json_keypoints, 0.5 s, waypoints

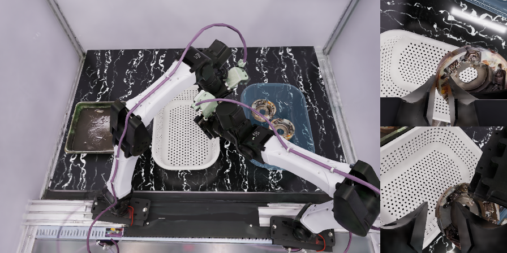R 279 40 204, 60 65 -46, 79 -57 22, 41. L 349 23 199, 18 -36 -92, -90 -44 0, 18. Camera -161 -2 973, 47 10 -88, 13 -99 -4
{"right": {"points": [207.6, -38.1, 259.9, 255.2, 57.7, 197.6, 303.5, 23.0, 211.0]}, "left": {"points": [328.0, 66.2, 308.8, 332.4, 15.1, 198.6, 366.4, 31.7, 198.8]}}

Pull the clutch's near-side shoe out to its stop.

{"right": {"points": [210.4, -42.7, 260.4, 272.4, 42.7, 202.4, 288.5, 31.6, 206.6]}, "left": {"points": [328.0, 66.1, 309.5, 340.5, 19.1, 199.3, 358.5, 28.0, 199.4]}}
